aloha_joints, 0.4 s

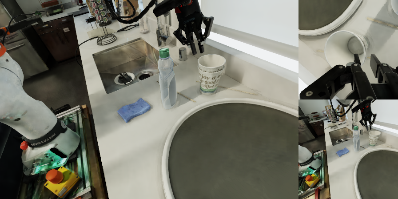R joints 7 8 -9 -113 -25 124 -20, 602 -93 168, 6 -37 -93, -51 79 -35, 24. Camera 283 -482 415, 20 71 -67, 89 -41 -18
[0.120, 0.136, -0.153, -1.975, -0.436, 2.167, -0.344, 0.27]

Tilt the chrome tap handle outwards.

[0.126, 0.119, -0.148, -2.003, -0.414, 2.203, -0.321, 0.73]
